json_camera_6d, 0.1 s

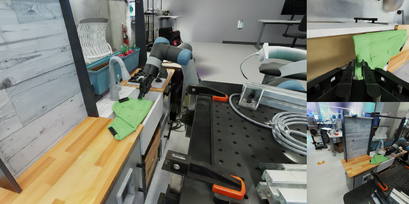R -59 -28 799, -36 93 -7, -20 -15 -97, 13. Camera 752, 0 -87 -49
{"arm": {"position": [-0.059, -0.028, 0.799], "rotation": [0.913, 0.331, -0.240, -0.200, -0.150, -0.968], "gripper": 0.013}}

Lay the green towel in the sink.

{"arm": {"position": [-0.046, -0.051, 0.856], "rotation": [0.936, 0.251, -0.247, -0.270, 0.061, -0.961], "gripper": 0.000}}
